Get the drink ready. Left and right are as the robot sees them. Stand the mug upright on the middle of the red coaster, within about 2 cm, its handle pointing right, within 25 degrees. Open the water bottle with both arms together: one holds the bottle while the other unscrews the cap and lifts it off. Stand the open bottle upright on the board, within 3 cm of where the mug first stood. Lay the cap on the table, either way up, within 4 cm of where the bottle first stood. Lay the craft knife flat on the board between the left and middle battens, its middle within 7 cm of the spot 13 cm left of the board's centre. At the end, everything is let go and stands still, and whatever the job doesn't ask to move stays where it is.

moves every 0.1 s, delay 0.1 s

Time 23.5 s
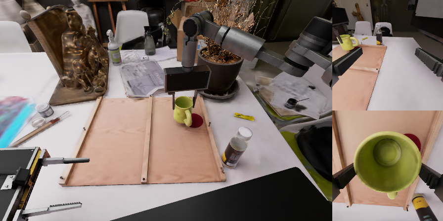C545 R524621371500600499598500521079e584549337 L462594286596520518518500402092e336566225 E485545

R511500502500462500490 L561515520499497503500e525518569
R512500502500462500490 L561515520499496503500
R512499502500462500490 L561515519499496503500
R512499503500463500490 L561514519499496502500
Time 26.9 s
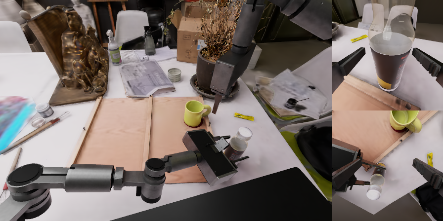C545 R552592343500600500569501573085e617534330 L567622323586534538541500409076e429592283 E485545

R531496445500538500488e539481477 L500500500500500500468
R524500459500528500488e529483480 L500500500500500500481
R516501474500518500492 L500499500500500500484
R507500488500509500500 L500499500500500500484
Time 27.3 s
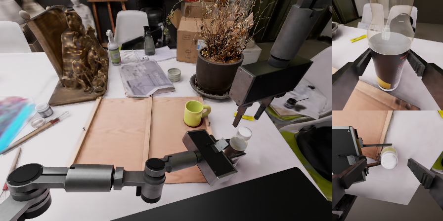C545 R563590323500600500594500533068e629528323 L567622323586534538540500409054e429592283 E485545

R502499497 L500500500500500500484
hold
hold
R500507502
R500513503
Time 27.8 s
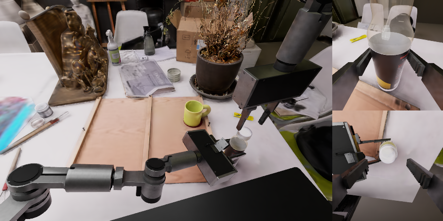C545 R564591321500600500596500528066e631528322 L567622323586534538540500409054e429592283 E485545

R500520503
R500525503
R500519501
R500512500
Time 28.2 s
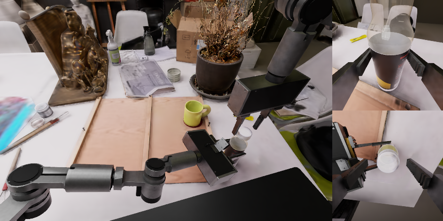C545 R564599322500600500596500528066e632531323 L567622323586534538540500409054e429592283 E485545

R500506500500500500462
R501502500500500500462
R501500500500500500472
R500499500500500500485
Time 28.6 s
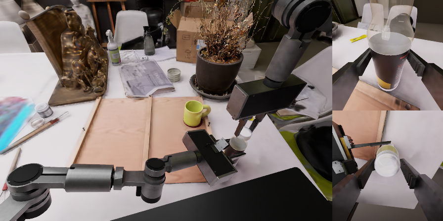C545 R564601323500600500596500528042e632532323 L567622323586534538541500409054e429592283 E485545

R500499500500500500487
R500500500500500500487
R500500500500500500487
R500499500500491500490
R500499500500482500490
R500499500500471500490
R500499500500464500490
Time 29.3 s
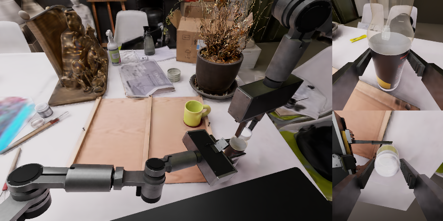C545 R564601323500600500589500546041e632533324 L567622323586534538541500409054e429592283 E485545

R500499500500462500490
R500498500500462500490e501500500
R500498500500462500490e501499499
R500498500500462500490
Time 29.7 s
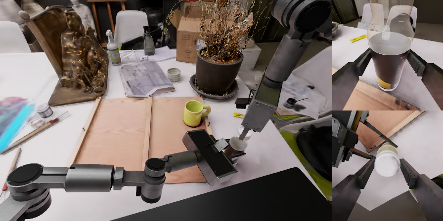C545 R564601322500600500548500588041e632535325 L567622323586534538541500409054e429592283 E485545

R500497500500460500490
R500496500500458500490
R500496500500458500490
R500496500500458500490
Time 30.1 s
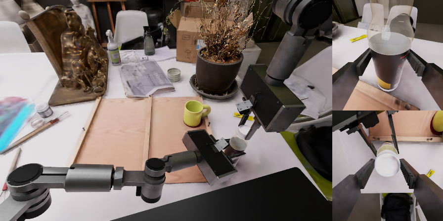C545 R564600322499600500487500599041e631536325 L567622323586534538541500409054e429592283 E485545

R500495500500459500490
R500495500500459500490e500498500
R501486500500469500490e499492498
R501477500500479500490
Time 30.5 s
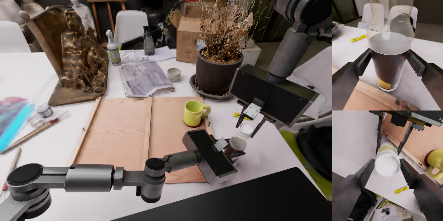C545 R564597322500600500432500574041e630537326 L567622323586534538541500409054e429592283 E485545

R500467501500489500490 L500492500
R499459500500496500490 L500486500
R499464500 L500476501
R499472500 L501468500
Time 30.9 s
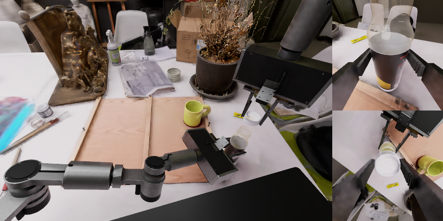C545 R564584322500600499422500563042e628532325 L566619323586535538541500409054e429589285 E485545

R500485500 L500472500
R500495500 L500480500
L500490501
L500497500
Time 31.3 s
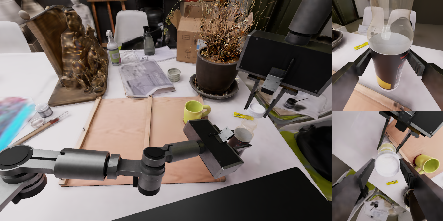C545 R564578323499600500422500563042e627528325 L566609323586535538541501409054e428580288 E485545

hold
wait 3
L491499504501498500490
L482499507501497500490
R500508500500504500490 L465499515500495500490
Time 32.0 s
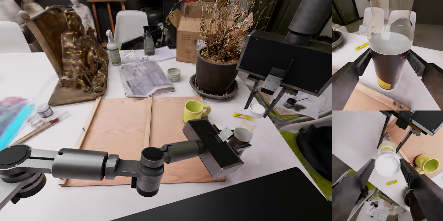C545 R564578323499600500422500562042e627529325 L565608323585534539541501409054e426580288 E485545

R500516500500507500490 L452499520500493500490
R501533499500513500490 L447499525500492500490
R501548499500518500490 L448499528500492500490
R501554499500520500490 L451499533500492500490
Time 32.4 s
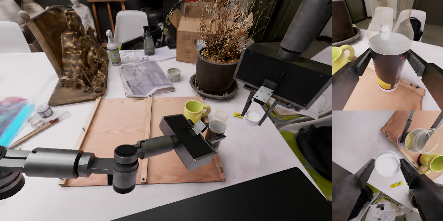C545 R564588322500600500432500573041e629532325 L545608332581534547550501414054e412582288 E485545

R501555498500522500490 L453500536500492500490
R501556498500522500490 L459501542500491500490
R501557498500521500490 L465501546500491500490
R500556498500520500490e503516502 L471501549500492500490
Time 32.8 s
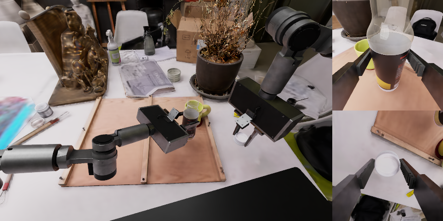C545 R564612322499600500459499591041e633541326 L527609348575535557560500420054e400582287 E485545

R500555498499520500490e501516502 L474502551500493500490
R501550499499514500490 L481513539500495500490
R501545499500507500490 L486522528500496500490
R501533499 L494525513
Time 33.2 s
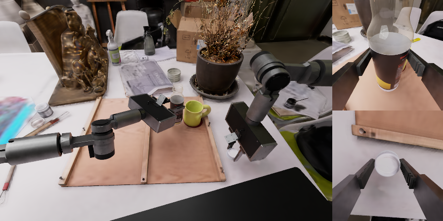C545 R564634322499600500483500599041e634549327 L517612368568534564569500427054e399582287 E485545

R500523499 L500523502
R500514500 L501516499
R500509499 L500510500
R500504500 L500504500
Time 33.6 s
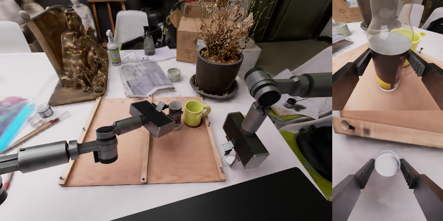C545 R564643321499600500484500599041e633554328 L516621369568535565569500428054e401589285 E485545

hold
hold
hold
R500500500500500500514 L500500500500500500522
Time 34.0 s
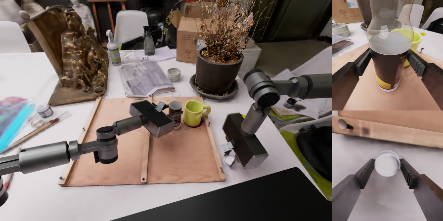C545 R564644321499600500484500599041e633555328 L516621369568534565569500427054e401590284 E485545

R500500500500500500514 L500500500500500500522
R500500500500500500508 L500500500500500500515
hold
hold
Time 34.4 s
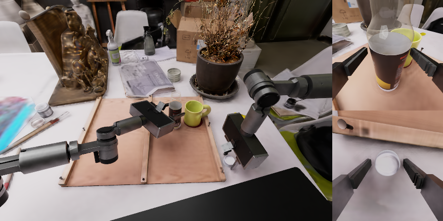C545 R564644321499600500484500599054e633554328 L516621369568534565569500427074e400590284 E485545

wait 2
R500489500 L492496493
R500478500 L485492486
R508469513499503503500 L471487476
R518465526499507507500 L462483467
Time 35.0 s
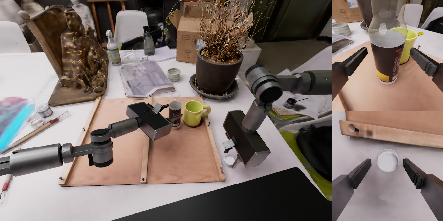C545 R565639321498600499484501599054e636552326 L512619364568535564568500427074e394589283 E485545

R529478541499512512500 L451483470499498501500
R535493549499514515500 L446485474498496502500
R539499552500516515500 L439488480497494503500
R538499552500516515500 L435491484496493504500
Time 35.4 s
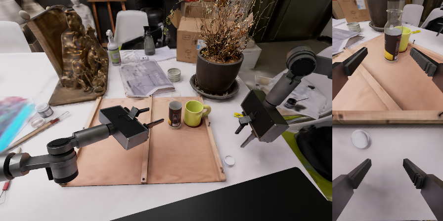C545 R577631339481598500500500600054e654551310 L492612352566537566571500430074e374583276 E485545

R539499552501515515500 L433492487495493505500
R539499552502515515500 L434492487495493504500
R538499551502515515500 L434491486496493504500
R537499551503515514500 L434491486495493504500e464461460
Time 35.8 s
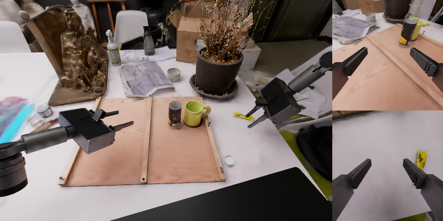C545 R593630362460591509521500598054e663553298 L464609346556545569578500437074e355570264 E485545

R527499537502511510500 L434491486495493504500e468459456
R518499524502507507500 L434489486496493504500
R508499512501503504500 L434489486495493503500
R501500503 L434489486495493503500
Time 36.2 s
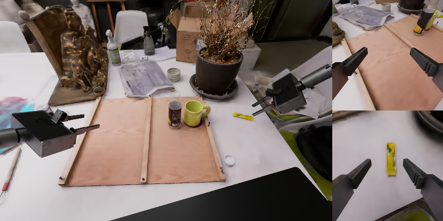C545 R604630376450585519535500594054e665555296 L436607339546554570583501445074e342556245 E485545

L435489486495493502500
L437489486495493502500
L453490490496494501500
L469493493497495500500
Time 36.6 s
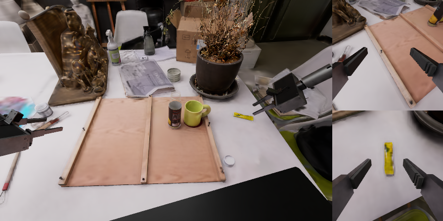C545 R604630377450584519536500593054e665555296 L409603334537562569588501452074e336548226 E485545

L486497497
L496498500
hold
hold
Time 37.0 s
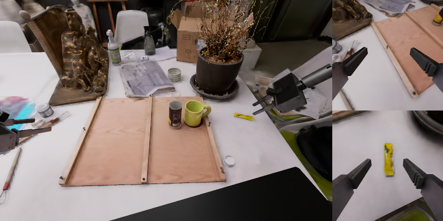C545 R604630377450584519535500594054e664555296 L404602332535563569589500455074e335548221 E485545

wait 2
R496506502
R492512504
R488519505500498500500
R486523506500497500500
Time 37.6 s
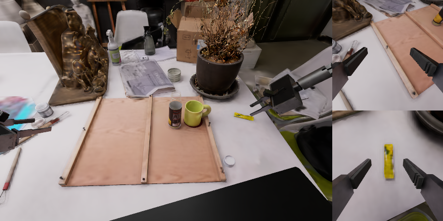C545 R602633378449584519535500594054e663556298 L404602332535563569589500455074e335548221 E485545

R490523504
R494522502
R498516500
R499510499
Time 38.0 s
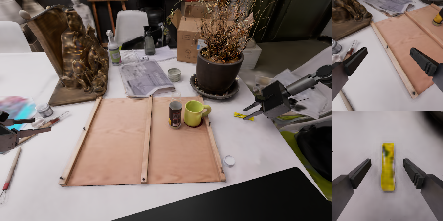C545 R598642379449584518533500595054e661559302 L404602332535563569589500455074e335548221 E485545

R500504500500500500460
R500501500500500500460
R500500500500500500465
R500500500500500500478
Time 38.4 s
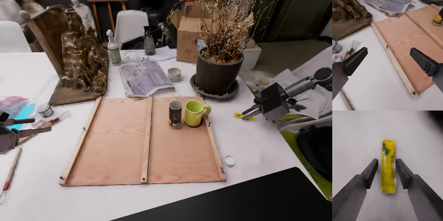C545 R598644379449584518533500595028e661560302 L404602332535563569589500455074e335548221 E485545

R500500500500500500485
R500500500500500500485
R500499500500500500485
R500489500
R500479500
R500474501
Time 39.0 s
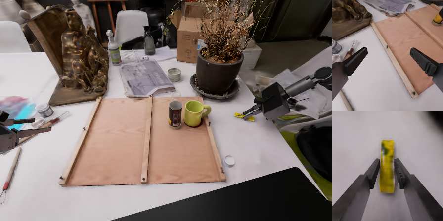C545 R598642379449584517532500595024e661559302 L404602332535563569589500455074e335548221 E485545

R500474501
R500485500
R500496500
hold
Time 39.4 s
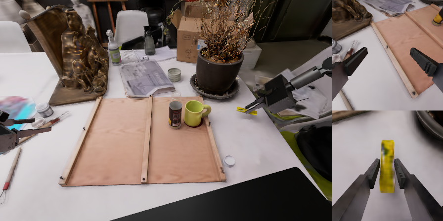C545 R598634379449584518532500595024e662557301 L404602332535563569589500455074e335548221 E485545

hold
R495493494
R490487487
R479477475500501500490
R469469465500502500490
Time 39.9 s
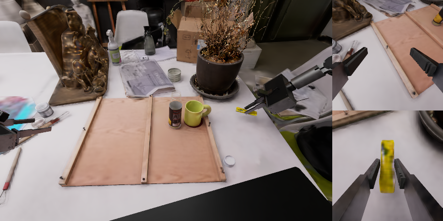C545 R594630375449584517533501594024e663555298 L404602332535563569589500455074e335548221 E485545

R461468463501502500490
R456469463501502499490
R450473466501502499490
R447476468501502500490
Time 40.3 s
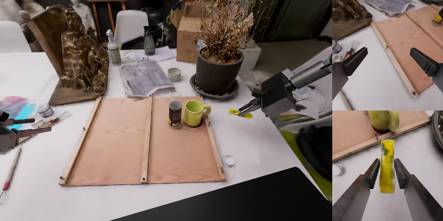C545 R577618359450584519538501593024e664551295 L404602332535563569589500455074e335548221 E485545

R443481472
R440485475501501500490
R436490479501502500490
R435493482501502500490
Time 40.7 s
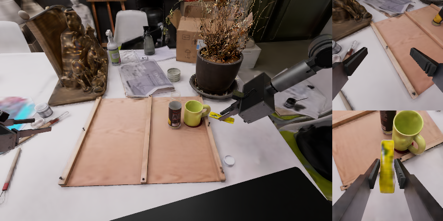C545 R552611348451584521541501591024e655548308 L404602332535563569589500455074e335548221 E485545

R434497484501501500490e443479546
R433500486501501499490e435479542
R433503490501502499490
R432505491
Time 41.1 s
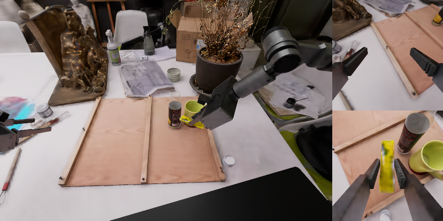C545 R524610342452584524545501589024e631542326 L404602332535563569589500455074e335548221 E485545

R432508494500501500490
R432510496500502500490
R433514500
R435518503500501500490
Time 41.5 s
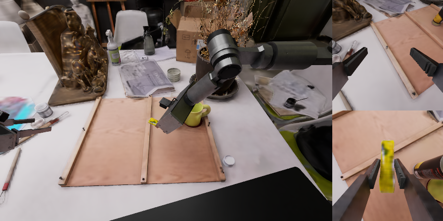C545 R495613342452584525548501588024e601543336 L404602332535563569589500455074e335548221 E485545

R437522508500502500490e437514497
R439525513e440517493
R442527515500501500490
R444528515
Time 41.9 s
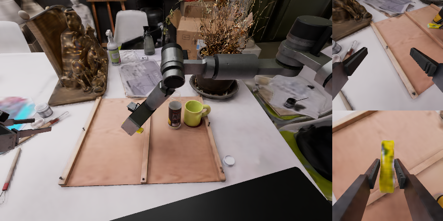C545 R469623347453584527551501586024e575550335 L404602332535563569589500455074e335548221 E485545

R457532510
R470537506500501500490
R484532502
R495526499
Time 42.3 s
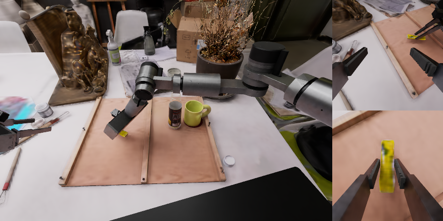C545 R453637352454584528552501586024e559560330 L404602332535563569589500455074e335548221 E485545

R499517499
R500511500
R500505500
hold
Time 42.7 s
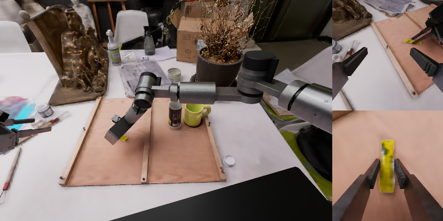C545 R452643352453584528552501586024e558564329 L404602332535563569589500455074e335548221 E485545

hold
hold
R500500500500500500528
R500500500500500500528
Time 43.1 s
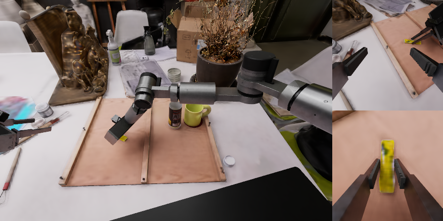C545 R452643352453584528552501586028e558564329 L404602332535563569589500455074e335548221 E485545

R500500500500500500520
R500499500500500500507
hold
hold
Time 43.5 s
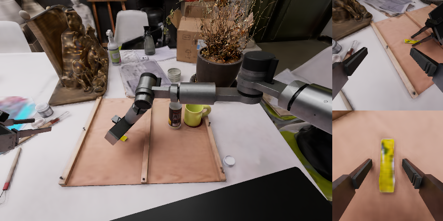C545 R452643352453584528552501586051e558564329 L404602332535563569589500455074e335548221 E485545

hold
R501491499
R502482498
R506469496
R510460495
R513455494
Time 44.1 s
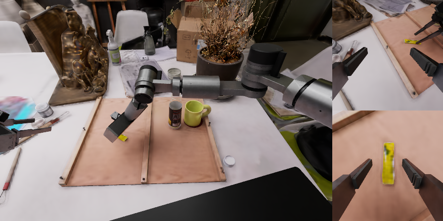C545 R454634350454584527551500586051e560559330 L404602332535563569589500455074e335548221 E485545

R516454492
R513464494
R509476497
R505489499
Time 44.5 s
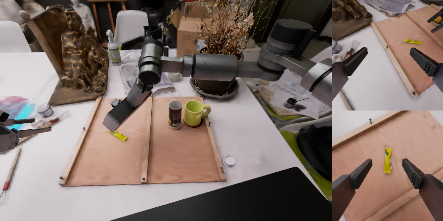C545 R459618348453584528551500586051e565548332 L404602332535563569589500455074e335548221 E485545

R501497500
hold
hold
hold
